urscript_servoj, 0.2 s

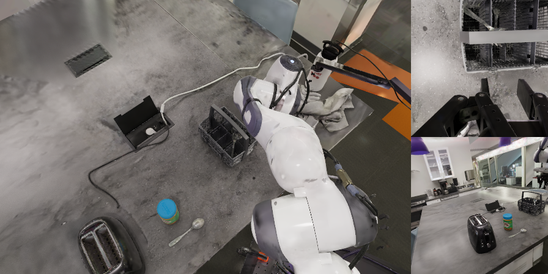R joints -11 22 -52 -110 32 126 38, 361 -519 254, 18 2 -98, 88 -46 15, 40. Camera 274 85 1219, 20 -42 -89, -91 -42 -1
servoj([-0.1860, 0.3820, -0.9028, -1.9146, 0.5559, 2.1914, 0.6680])
rq_move(141)

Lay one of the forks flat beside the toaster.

servoj([-0.2519, 0.4719, -0.8613, -1.8404, 0.6016, 2.1655, 0.6347])
